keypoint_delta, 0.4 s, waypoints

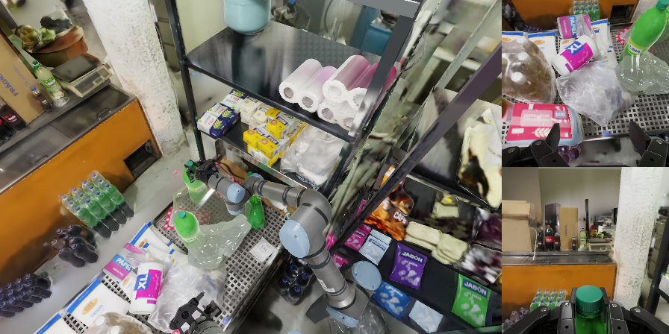R -295 1003 754, -77 14 62, 63 1 78, 31. L -174 923 98, -38 87 32, 66 1 76, 88. Camera 1341, 0 81 59, 100 0 0

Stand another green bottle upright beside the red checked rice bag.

R500506500520500524481499476 L500500500503500503497500497
